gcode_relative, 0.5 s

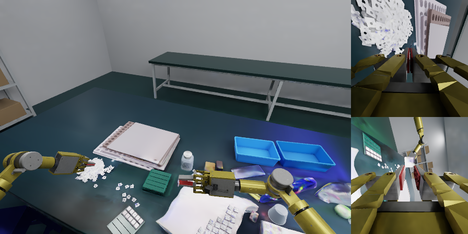R 482 -29 218, 16 98 -7, 26 3 97, 19. L 674 455 97, 60 -33 -73, 62 -37 69, 1. Base. Camera 55 2 809, 83 0 -55, 0 -100 0

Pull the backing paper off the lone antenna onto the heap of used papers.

T1 G91 G1 X-44.0 Y2.5 Z21.6 A4.5 B-11.5 C6.3 S5.0
T2 G91 G1 X7.9 Y42.4 Z-41.5 A0.0 B1.1 C3.1 S0.0
